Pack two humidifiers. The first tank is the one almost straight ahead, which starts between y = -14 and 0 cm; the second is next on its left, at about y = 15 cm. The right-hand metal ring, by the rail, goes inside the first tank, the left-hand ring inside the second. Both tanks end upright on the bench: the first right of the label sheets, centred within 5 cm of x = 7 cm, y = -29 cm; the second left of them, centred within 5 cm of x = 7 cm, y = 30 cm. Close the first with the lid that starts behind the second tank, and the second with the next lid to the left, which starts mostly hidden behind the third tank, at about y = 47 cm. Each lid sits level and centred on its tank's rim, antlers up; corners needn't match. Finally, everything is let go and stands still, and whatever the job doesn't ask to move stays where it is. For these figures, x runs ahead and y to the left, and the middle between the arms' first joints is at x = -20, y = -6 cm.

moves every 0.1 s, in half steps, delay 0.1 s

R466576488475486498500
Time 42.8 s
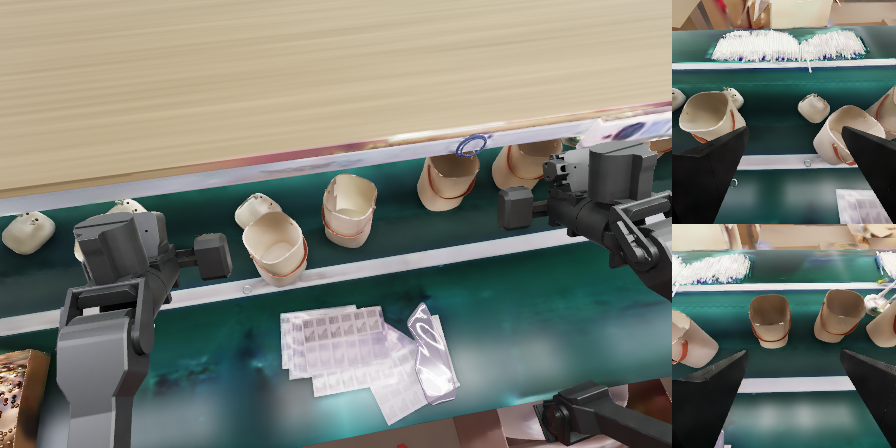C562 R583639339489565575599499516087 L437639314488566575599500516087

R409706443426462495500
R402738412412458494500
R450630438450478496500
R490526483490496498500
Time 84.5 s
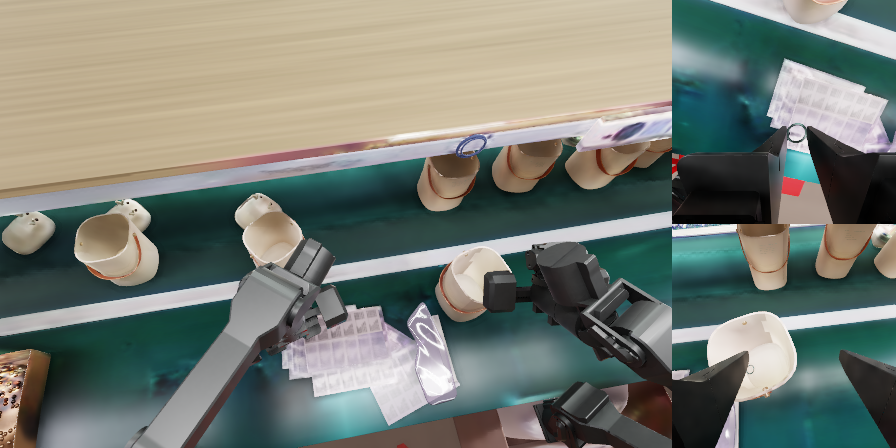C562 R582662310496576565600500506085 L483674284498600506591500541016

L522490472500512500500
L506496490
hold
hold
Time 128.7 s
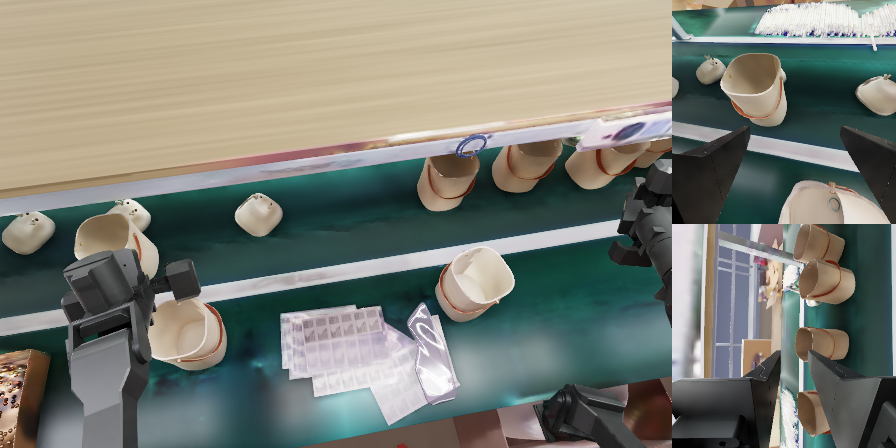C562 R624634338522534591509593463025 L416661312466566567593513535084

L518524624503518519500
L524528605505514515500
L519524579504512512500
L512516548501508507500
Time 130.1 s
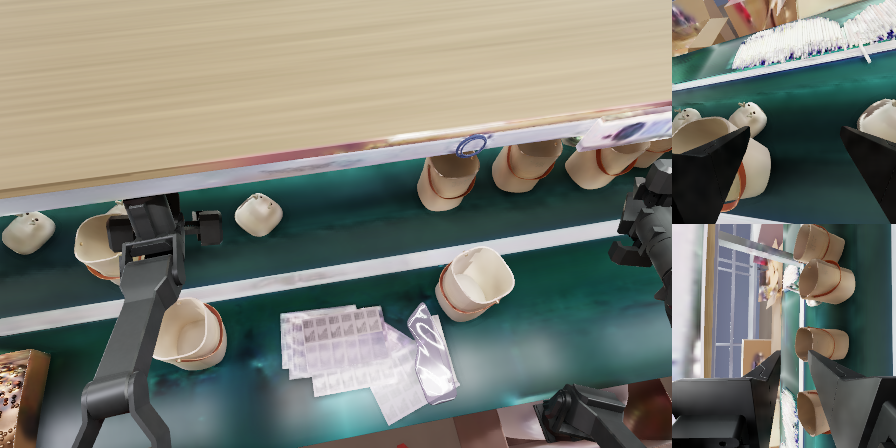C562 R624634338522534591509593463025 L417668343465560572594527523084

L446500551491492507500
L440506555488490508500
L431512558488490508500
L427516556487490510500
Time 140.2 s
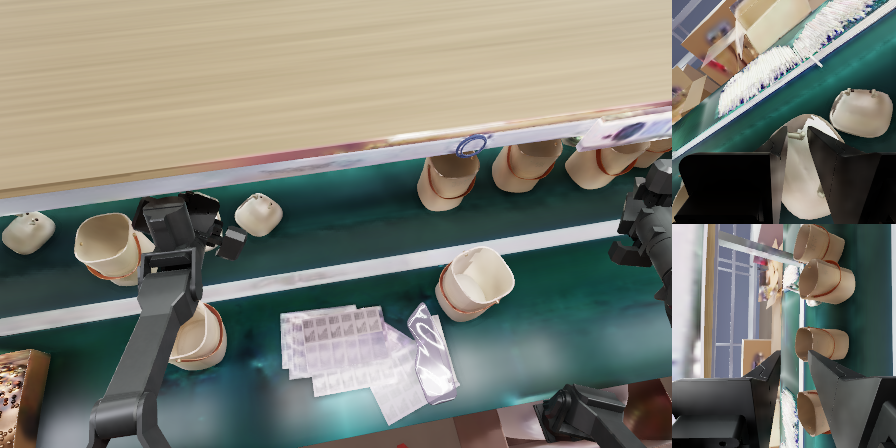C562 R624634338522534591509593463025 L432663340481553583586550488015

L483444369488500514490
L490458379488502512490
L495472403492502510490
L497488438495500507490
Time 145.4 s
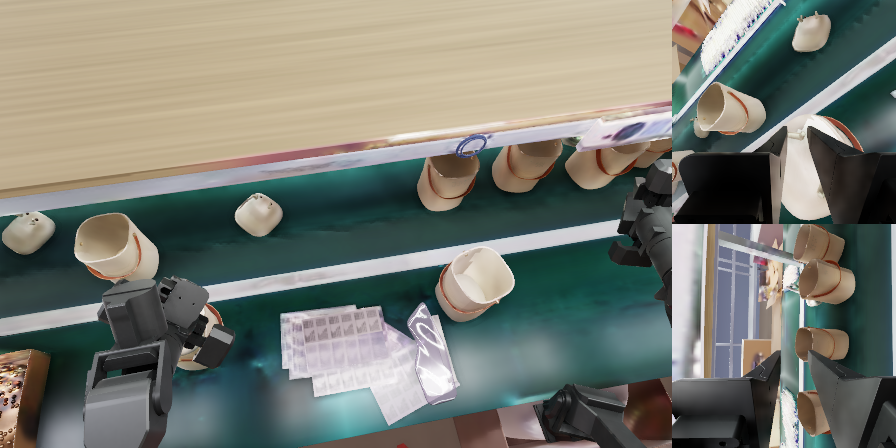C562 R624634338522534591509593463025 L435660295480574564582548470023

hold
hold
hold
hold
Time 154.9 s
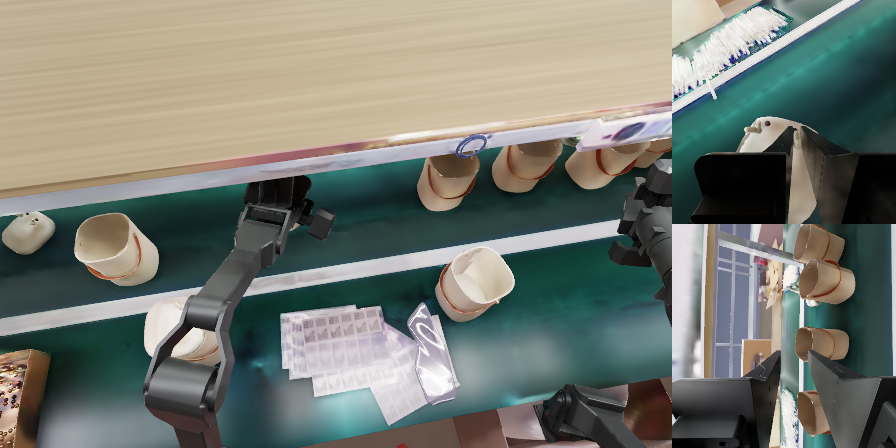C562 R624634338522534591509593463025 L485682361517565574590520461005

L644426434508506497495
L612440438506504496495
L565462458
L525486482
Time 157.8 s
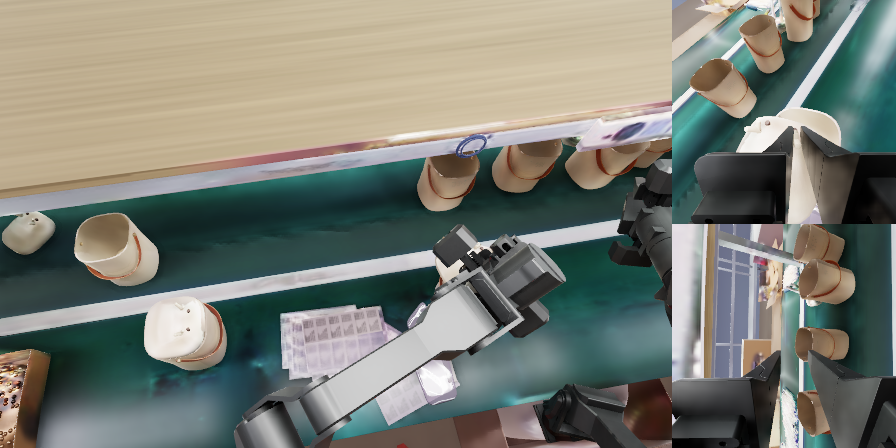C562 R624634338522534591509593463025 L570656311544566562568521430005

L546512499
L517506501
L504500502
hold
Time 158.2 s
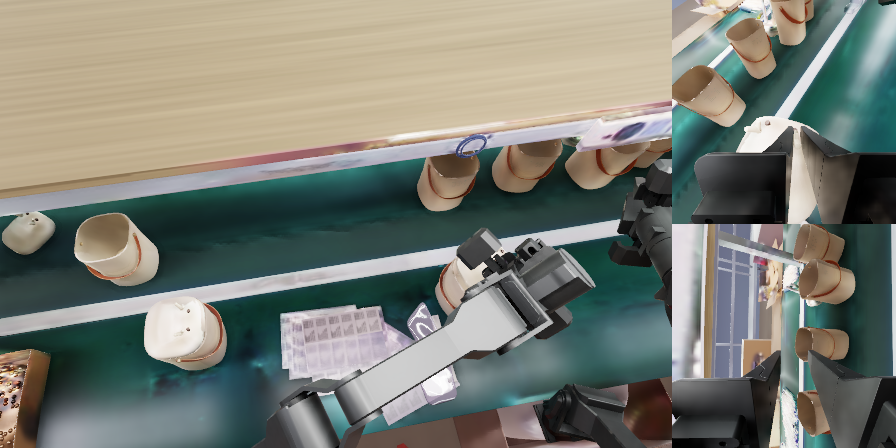C562 R624634338522534591509593463025 L578658311544566561568521429005

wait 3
L500502500
L500508500
L501506498
L500506500
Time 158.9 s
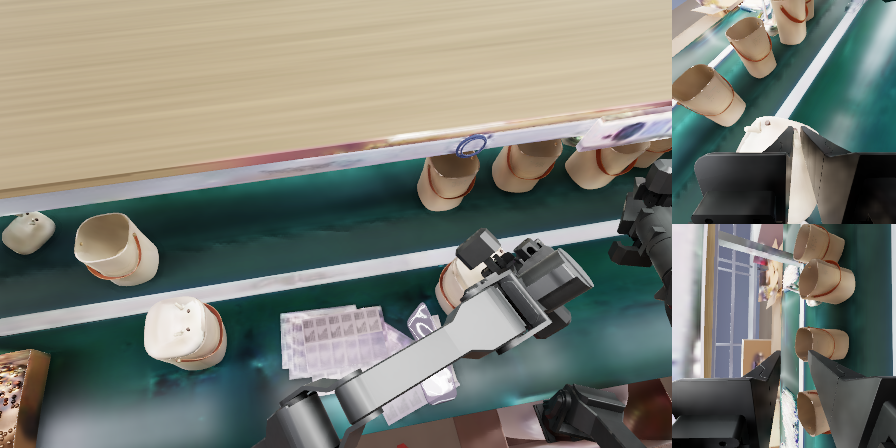C562 R624634338522534591509593463025 L578659312544566561568521429005

L500506500
L500504500
L500506500
L500508500
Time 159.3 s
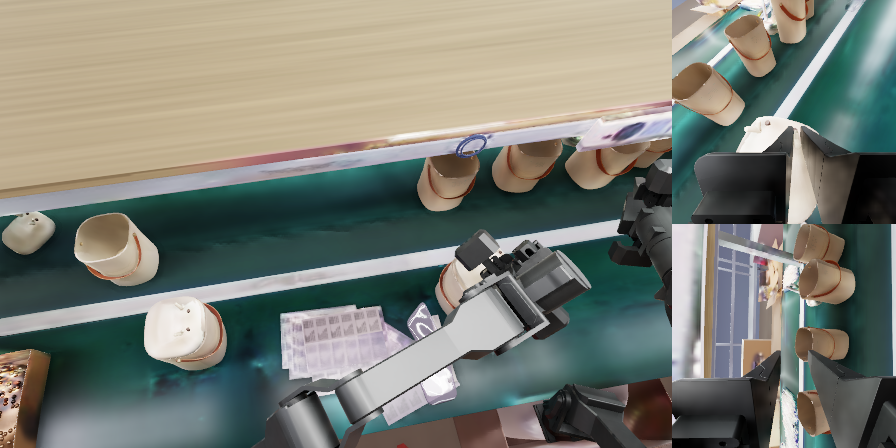C562 R624634338522534591509593463025 L578660312544566561568521429005

L500506500
L500506500
L500508500
L500510500
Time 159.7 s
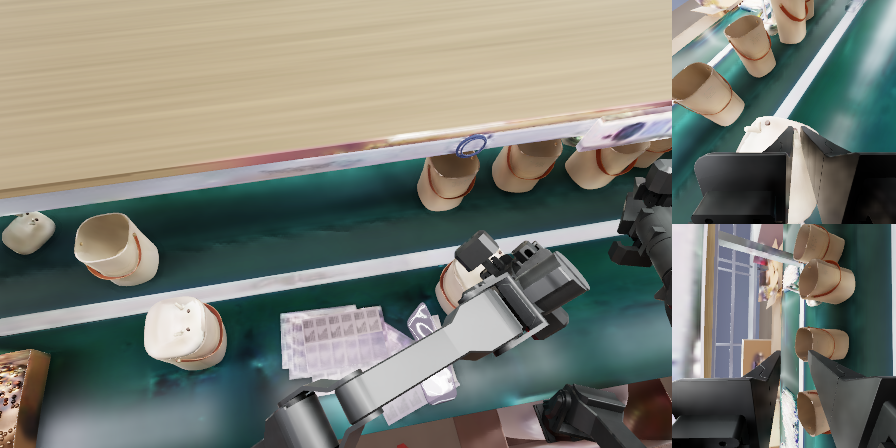C562 R624634338522534591509593463025 L578661312544565562568521430005

L500500500
hold
hold
hold
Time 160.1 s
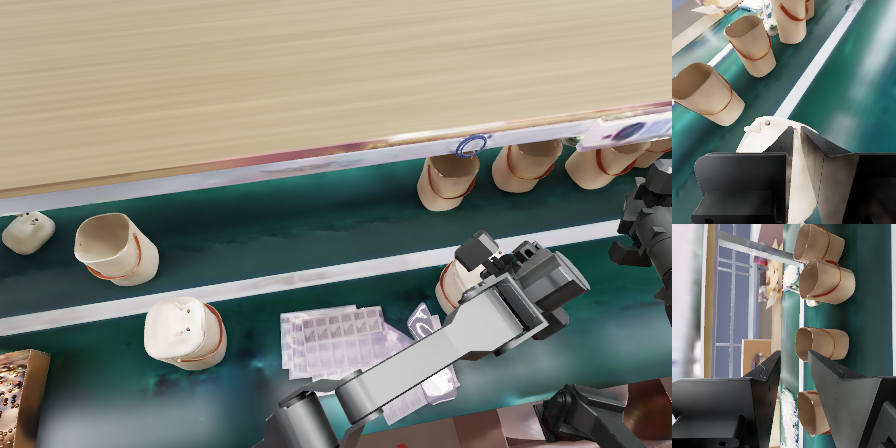C562 R624634338522534591509593463025 L578661312544565562568521430005

L500502500501500498515
L500502500501500498515
L500504500500500500513
hold
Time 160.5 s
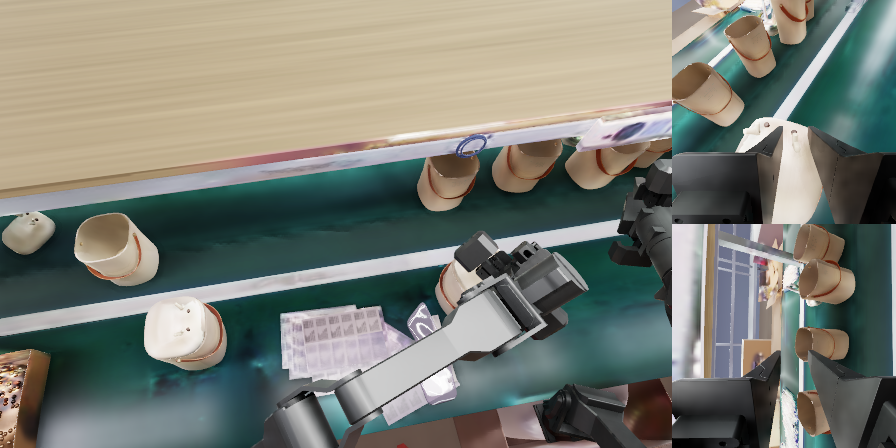C562 R624634338522534591509593463025 L578661312544565562568521430021

hold
hold
hold
L501486498
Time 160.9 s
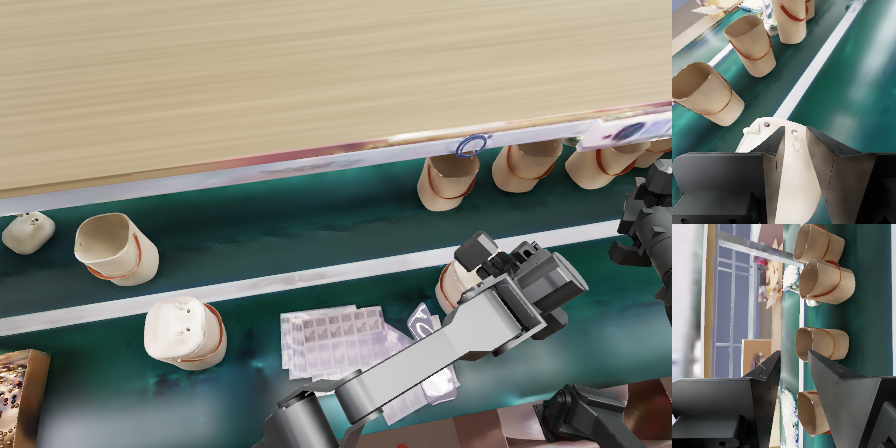C562 R624634338522534591509593463025 L578661312544565562568521430019

L502476496
L499462491500500500540
L496456488500500500540
L485454483500500500540
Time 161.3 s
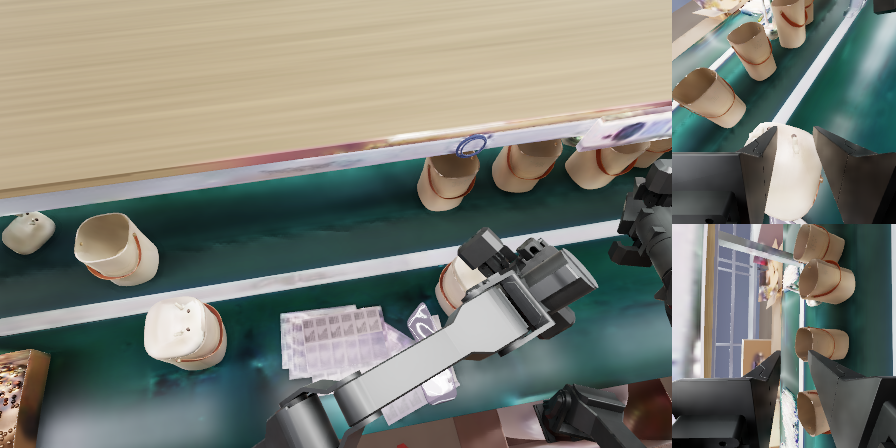C562 R624634338522534591509593463025 L578656311545565562568521430044

L474456479500500500531
L464444466500500500517
L460434455
L475456470
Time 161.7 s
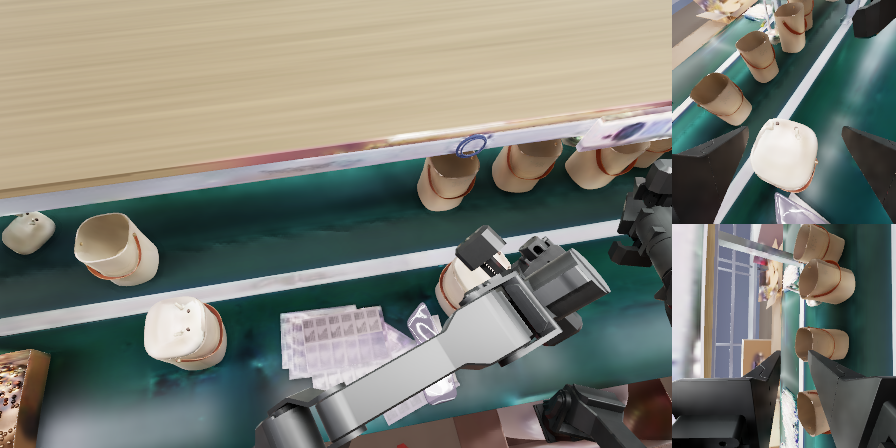C562 R624634338522534591509593463025 L573645305544565562568521429086

L493486491
hold
hold
hold
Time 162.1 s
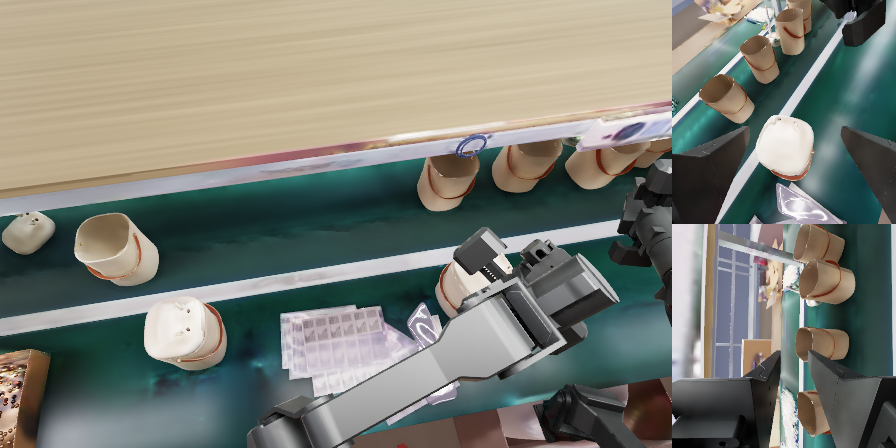C562 R624634338522534591509593463025 L571641303545565562568521430085

hold
hold
hold
hold
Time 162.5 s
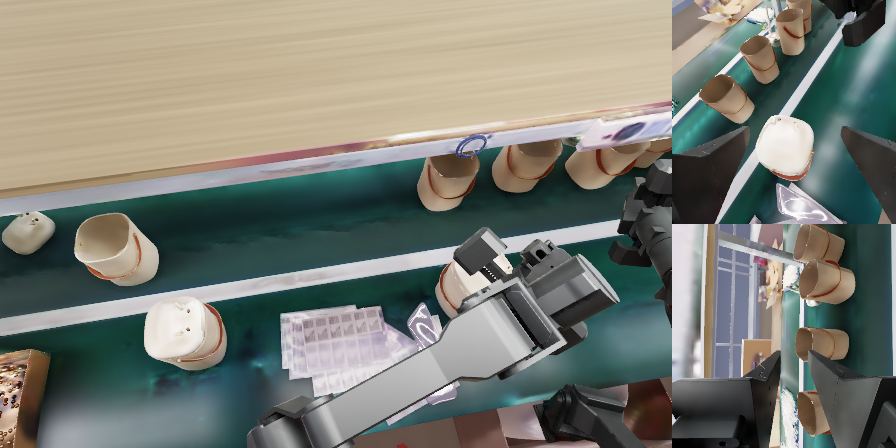C562 R624634338522534591509593463025 L571641303545565562568521430085

hold
hold
hold
hold
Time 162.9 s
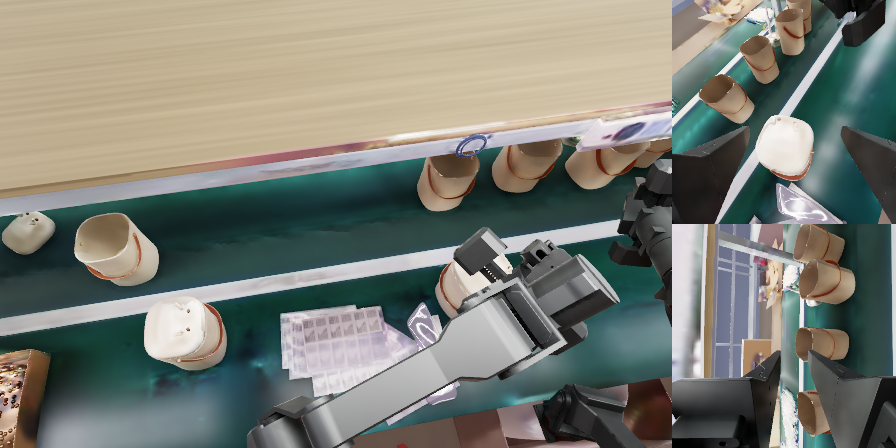C562 R624634338522534591509593463025 L571641303545565562568521430085

hold
hold
hold
hold
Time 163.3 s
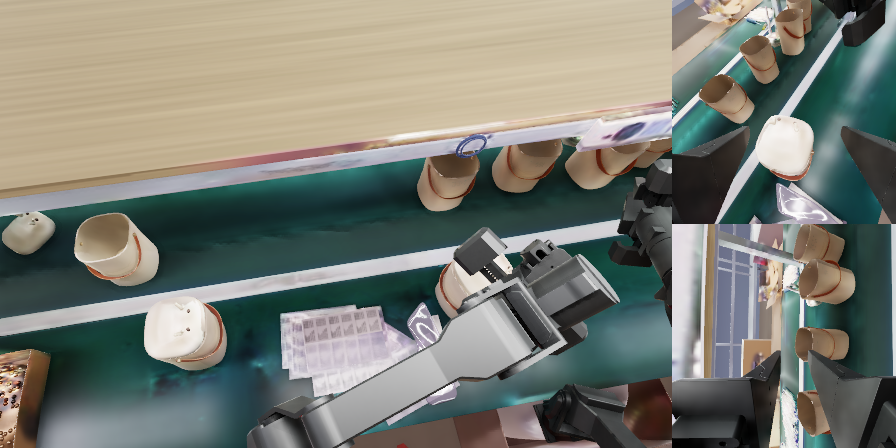C562 R624634338522534591509593463025 L571641303545565562568521430085

done
